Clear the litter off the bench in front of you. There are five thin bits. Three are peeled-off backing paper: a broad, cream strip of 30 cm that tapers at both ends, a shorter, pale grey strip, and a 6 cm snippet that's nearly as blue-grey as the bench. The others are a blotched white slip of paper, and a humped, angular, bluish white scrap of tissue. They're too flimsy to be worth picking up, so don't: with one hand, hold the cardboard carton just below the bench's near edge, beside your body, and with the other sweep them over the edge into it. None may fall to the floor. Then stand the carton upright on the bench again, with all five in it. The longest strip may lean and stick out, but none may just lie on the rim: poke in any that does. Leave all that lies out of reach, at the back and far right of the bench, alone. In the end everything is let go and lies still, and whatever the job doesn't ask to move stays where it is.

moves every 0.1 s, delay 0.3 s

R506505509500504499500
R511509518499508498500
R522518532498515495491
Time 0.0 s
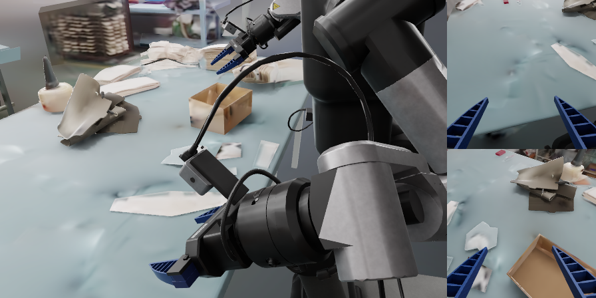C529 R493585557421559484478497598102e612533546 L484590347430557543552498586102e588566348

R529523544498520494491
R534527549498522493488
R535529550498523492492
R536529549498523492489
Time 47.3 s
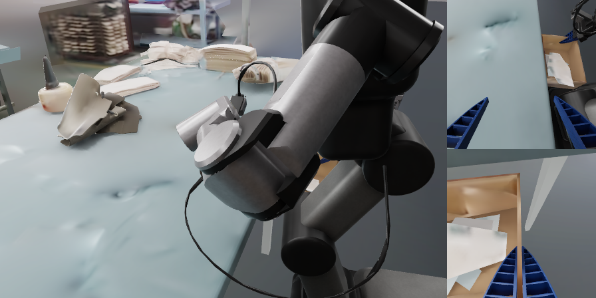C529 R596672538445576536551496586005e630548509 L512615465524562575595500469101e509559349

R512456511
R507448512
R507447511
R507447510
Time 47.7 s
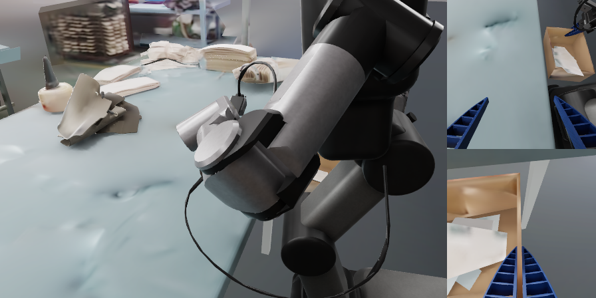C529 R603661543445576536551496586005e632539513 L512615465524562575595500469101e509559349

R508448510
R507448511
R506448511
R495451517
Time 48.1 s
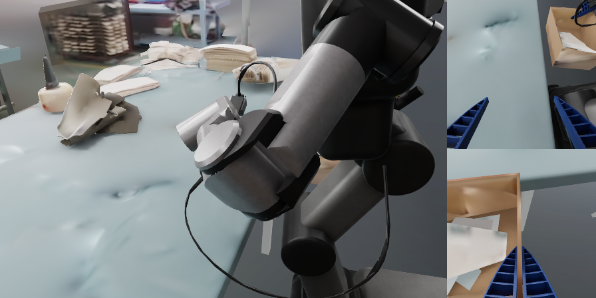C529 R605639548445576536551496586005e636518518 L512615465524562575595500469101e509559349

R485455522
R466474527
R455492530
R444499532499499501496
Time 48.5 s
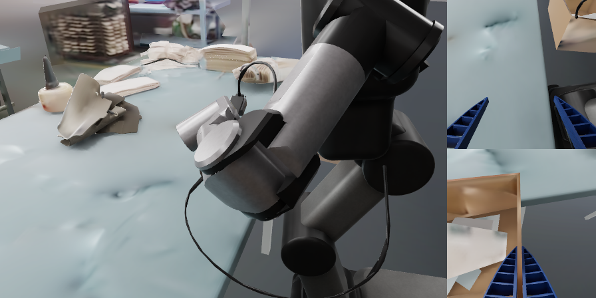C529 R603619555445576536551496586005e632501523 L512615465524562575595500469101e509559349

R443502531
R441503531499498502496
R441503532499498502496
R442503533
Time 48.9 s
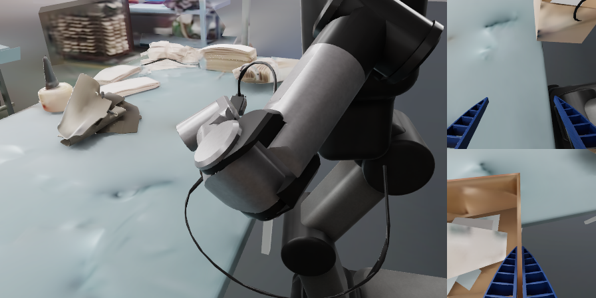C529 R585619567447577535551496586005e628498529 L512615465524562575595500469101e509559349

R441502533500499502496
R441501532500500504496
R463500520
R467505517
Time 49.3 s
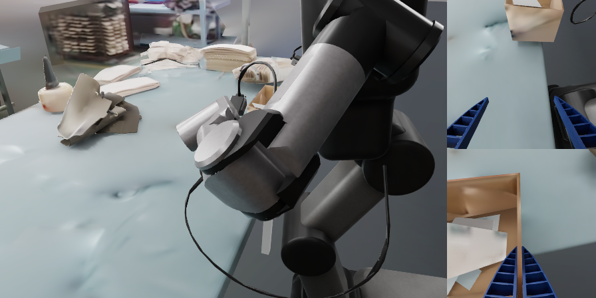C529 R563621579446578533551499586005e623504536 L512615465524562575595500469101e509559349

R466511521499500499496e462506530
R455511524
R474518514
R485520507
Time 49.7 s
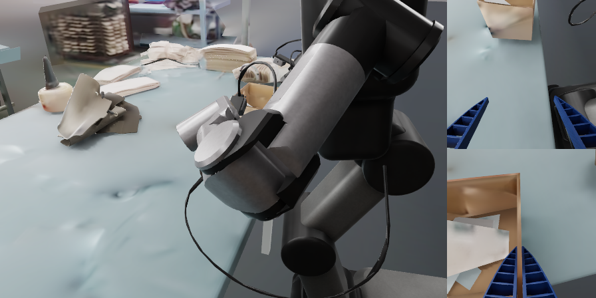C529 R547623589445576533551500586005e612508548 L512615465524562575595500469101e509559349

R494520502
R495516501
R497508501499500500526
R499503500499500500526
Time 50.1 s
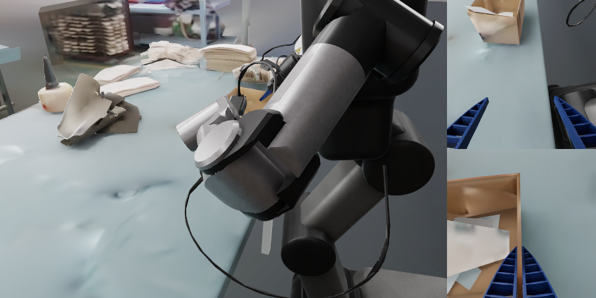C529 R540631593444577533550499587005e604514553 L512615465524562575595500469101e509559349

R500500500500500500519
R500500500
R501501499
hold
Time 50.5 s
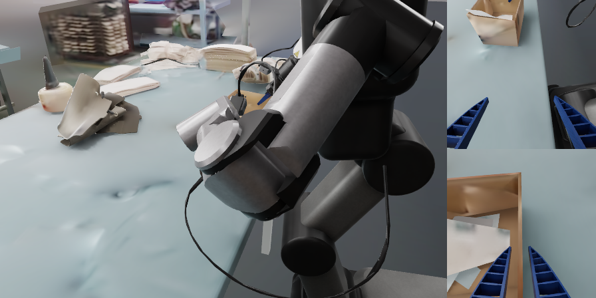C529 R539632593444576533551500586030e604517553 L512615465524562575595500469101e509559349

hold
hold
R504490498499500499508
R508480496499500499508
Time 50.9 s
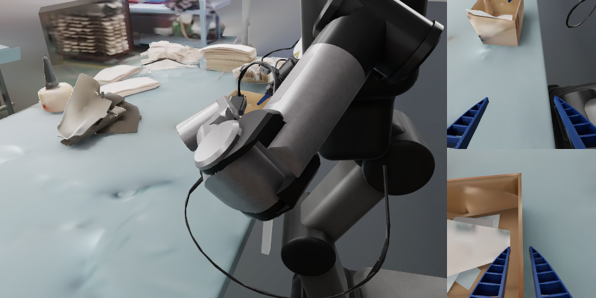C529 R539632592444576533550500586030e604515553 L512615465524562575595500469101e509559349

R515463492500499499522
R521450489500499500518
R525444488501500499528
R526443490501501499519
R519456491500500499518e536479459
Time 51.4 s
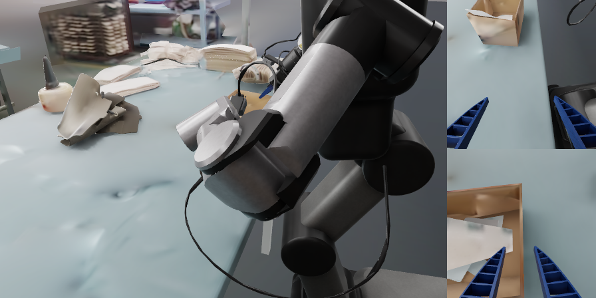C529 R543618589444577531549501587053e609504548 L512615465524562575595500469101e509559349

R512466498501501501509
R504483498501500501505
R501494500
hold
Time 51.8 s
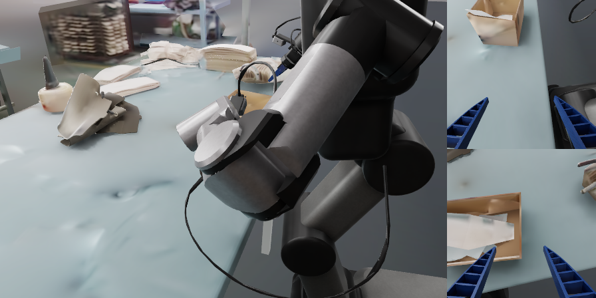C529 R551600585444577531550500587079e620493537 L512615465524562575595500469101e509559349

hold
hold
hold
hold
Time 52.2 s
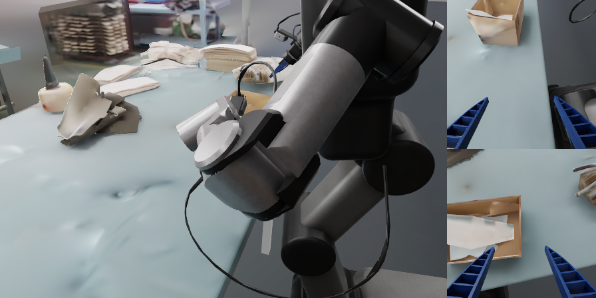C529 R552599585444577532550500587080e623492533 L512615465524562575595500469101e509559349

hold
hold
hold
hold
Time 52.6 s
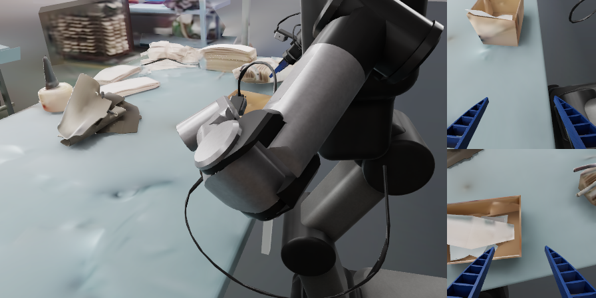C529 R552599585444577532550500587080e623492534 L512615465524562575595500469101e509559349

hold
hold
hold
hold
